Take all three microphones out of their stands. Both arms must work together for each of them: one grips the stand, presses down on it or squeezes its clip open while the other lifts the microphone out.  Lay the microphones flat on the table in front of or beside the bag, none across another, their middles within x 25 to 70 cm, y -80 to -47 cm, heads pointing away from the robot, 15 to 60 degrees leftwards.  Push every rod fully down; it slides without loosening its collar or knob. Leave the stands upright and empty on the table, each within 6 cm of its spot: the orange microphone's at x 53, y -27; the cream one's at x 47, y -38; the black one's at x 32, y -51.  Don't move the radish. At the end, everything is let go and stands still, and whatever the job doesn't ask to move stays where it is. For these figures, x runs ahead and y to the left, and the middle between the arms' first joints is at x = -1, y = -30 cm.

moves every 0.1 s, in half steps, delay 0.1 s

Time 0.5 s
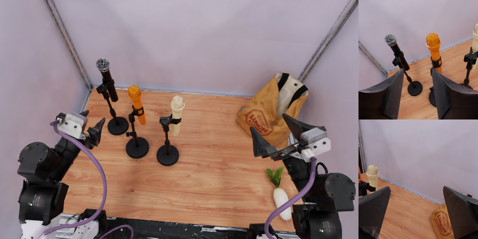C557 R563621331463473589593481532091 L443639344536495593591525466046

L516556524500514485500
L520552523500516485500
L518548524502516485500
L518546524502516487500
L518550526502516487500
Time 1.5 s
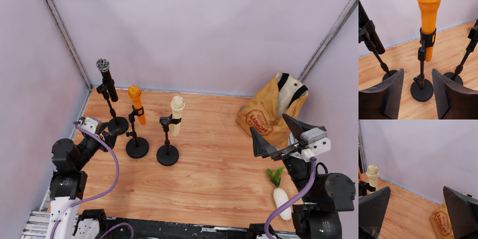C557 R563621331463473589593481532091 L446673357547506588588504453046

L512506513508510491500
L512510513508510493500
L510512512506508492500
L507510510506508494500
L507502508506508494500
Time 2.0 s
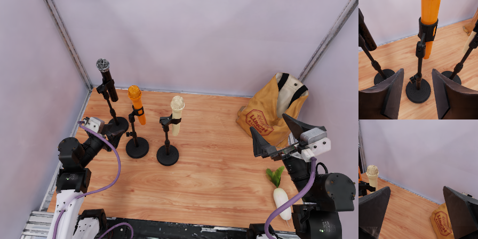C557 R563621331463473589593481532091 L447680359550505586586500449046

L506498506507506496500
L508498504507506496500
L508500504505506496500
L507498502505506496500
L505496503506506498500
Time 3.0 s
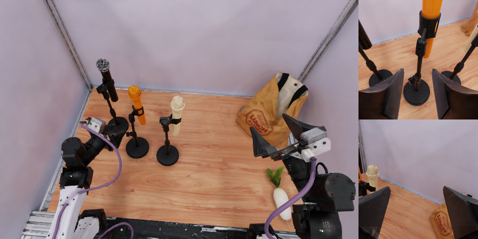C557 R563621331463473589593481532091 L448683362553504585585498447046

L503490497
L503492497
L501492497
L501494497
L502494499
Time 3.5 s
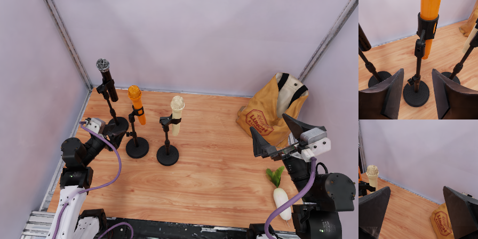C557 R563621331463473589593481532091 L448682361554502584584498446046

hold
hold
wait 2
L506500505
L507500510
L519500528
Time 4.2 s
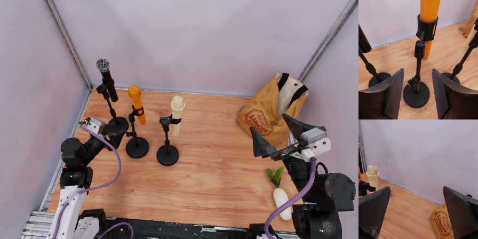C557 R563621331463473589593481532091 L448682361554502584584498446046

L528500544
L537494558
L535480567504494501500
L528462563511492501500
L522456556513490500500
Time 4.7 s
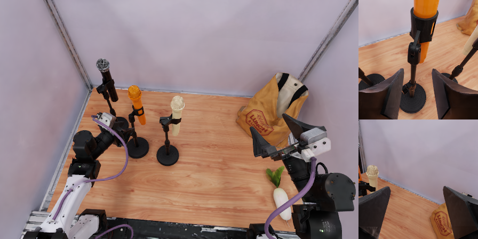C557 R563621331463473589593481532091 L456687370557507582582495443046

L511460541513490500500
L506462532510492499500
L501464523510494499500
L502466518510496499500
L502468514508496500500
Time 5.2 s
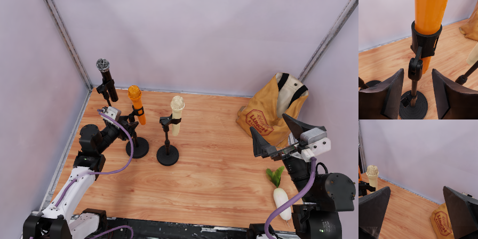C557 R563621331463473589593481532091 L458686374555506583583497445046

R499500503 L502470512508496500500
R493508511498500501475 L502470512508496500500
R486514521496500501475 L502470512506498500500
R475524541494500502482 L501474510506498500463
R470530559494502500500 L500484506504498501463
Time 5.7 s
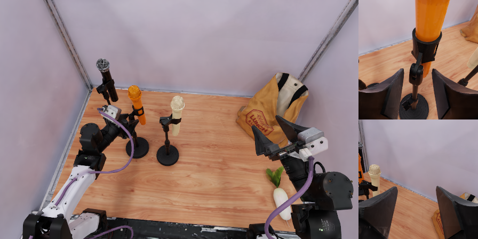C557 R560623332461475589592483536067 L459682375554503584584498446035

R470534572494504500500 L501498502500498500474
R469532577494506502500 L503500501500500500484
R471526574499508503500 L503492501503502501484
R469516568501506504500 L503484501504502501484
R468512566504506505500 L506458505510502499490
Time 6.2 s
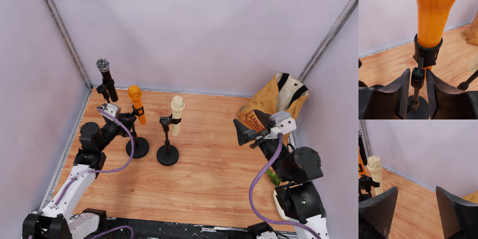C557 R551635347459487590591486539067 L458682376553503585585498447025

R466508565504504505500 L509432508516502499490
R464510566504504505500 L520412517522508497490
R462512566502502506500 L530394524529514497490
R463508562504502507500 L547396536530526497490
R461508562503502510500 L563398541532538496490
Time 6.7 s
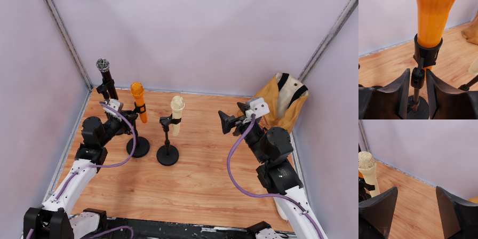C557 R543645362459494591591487540067 L461681380555507583583496445025

R457508564503500510500 L574404544532546496490
R455506564502500512500 L583408543532552496490
R457500564504500511500 L588412540534556496490
R456490562506500513500 L587416538534558496490
R454476562509500514500 L587420536534558494490
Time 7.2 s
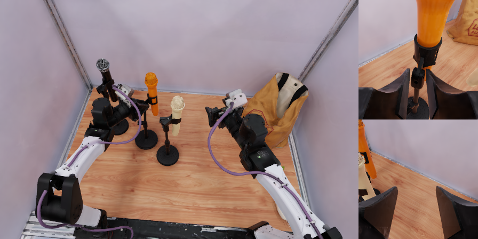C557 R535659375458503591590491542067 L474681393574507567567494426025

R454466562509500516500 L586422534532558494490
R453466563509500516500 L583424533530558495490
R453472565509500514500 L583426531528558496490
R451476565507500515500 L580430530526558496490
R451480565506498513500 L577432526524556497490
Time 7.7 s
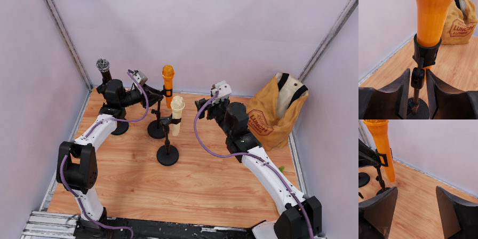C557 R526666388457507590590495543067 L489681406591504542542494409025

R455474558506498513500 L574436523522556497490
R460468548508500512500 L569440520522556495490
R471456528510500514500 L546440500520542496490
R478450515512500513500 L536450493516536497490
R485446511514500512500 L526458488510532499490
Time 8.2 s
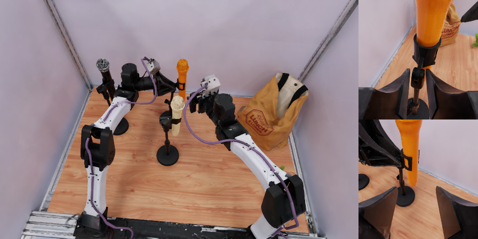C557 R521672397456511589590498544067 L501682416598502518518496402025

R488442510514500512500 L519458488510526499490
R488442508514500510500 L514470483508520498490
R489444505514500510500 L505482475506514498490
R491444505514500510500 L504490478502512499490
R490448503513500508500 L504492478502512499490
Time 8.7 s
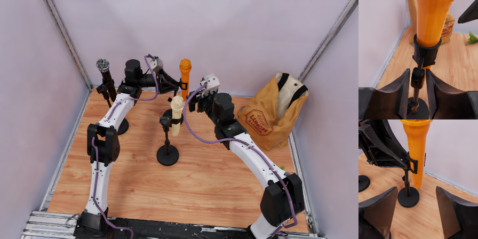C557 R520671397456510589590498544067 L504682417599502511511496401025

R490448503513500508500 L504498478500512500490
R492452502511500509500 L502504480498512501490
R494466502508500506500 L502510480498510501490
R498486501 L502516480496510501490
L503516482496510501490
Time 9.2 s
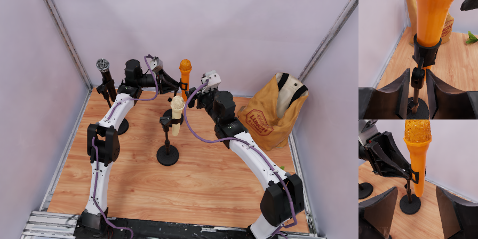C557 R519664398456503590590499544067 L504682417600501509509497400025

R500506500 L503518482494508502490
R502506499 L503522482492508502490
R502506499 L503522482492508502490
R500506500 L503522482494508502490
R502506499 L503522482492508502490
R502506499 L503522482492508502490
R502506499 L503522482492508502490
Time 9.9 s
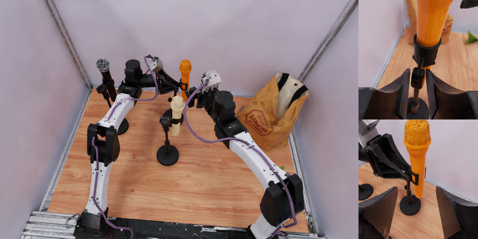C557 R519664398456503590590499544067 L504682417600501509509497400025

R500506500 L503522482492508502490
R500506500 L502522485492508502490
R500506500 L502520487490506503490
R502504499 L501520489490504503490
R500506500 L501520491490504501490
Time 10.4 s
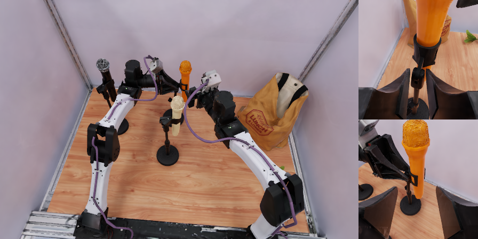C557 R519664398456503590590499544067 L504682416600501507507499400025

R500506500 L501520491490502501490
R500504500 L500520494488502502490
R500504500 L501520496488502502490
R500504500 L501518497490502501490
R500504500 L501518497490502501490
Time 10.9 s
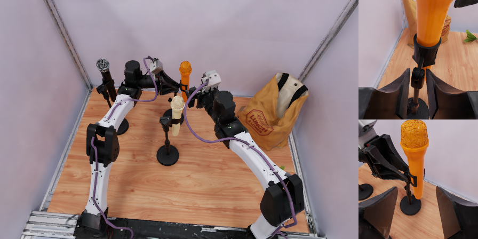C557 R519664398456503590590499544067 L504682415600500507507500400025

L501518497490502503490
L501516497490502503490
L501516497490502503490
L501516497490502501490
L501516497490502501490
L501516497490502501490
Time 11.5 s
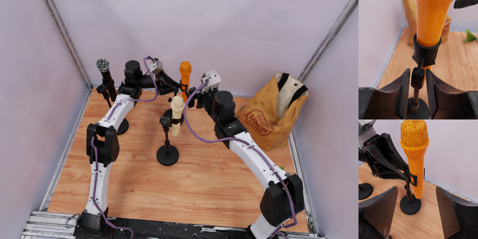C557 R519665398456504590590499544067 L504682415600501507507500400025

L501516497490502501490
L501516497490502501490
L501516497490502501490
L501516497490502501490
R497500505 L502516499490502501490
R493498513 L502516499490502501490
R484496530 L502518499490502501490
R474488546 L500520500490502501490
R468480558 L500520500488502502490
R463480562 L500522500488502502490
R465482555 L500522500488502502490
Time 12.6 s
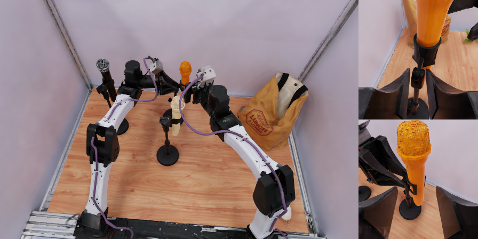C557 R514666407456504590590499544067 L504682415600501507507500400025

R469484547 L500522500488502502490
R478486532 L500522500488502502490
R486486521 L500522500488502502490
R493486511 L500522500488502502490
R495484504 L500522500488502502490
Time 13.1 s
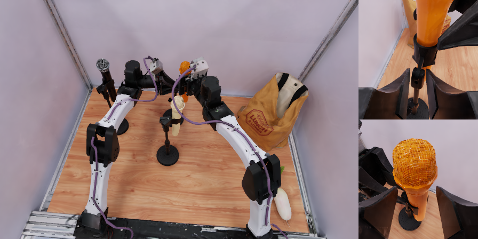C557 R510666415456505589590499544067 L504682415600501507507500400025

R496482501 L500522500488502502490
R496482501 L500522500488502502490
R496482501 L500522500488502502490
R498484501 L500522500488502502490
R498486501 L500522500488502502490
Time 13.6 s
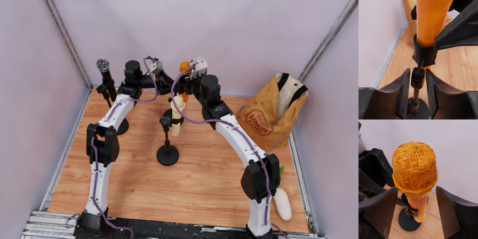C557 R510666415456505590590499544067 L504682415600501507507500400025

R498486501 L500522500488502502490
R498490501503500503460 L500522500488502502490
R498496501503500501460 L500522500488502502490
R498498501501500502462 L500528500486502502490
R498496501501498502481 L500536500482502503490
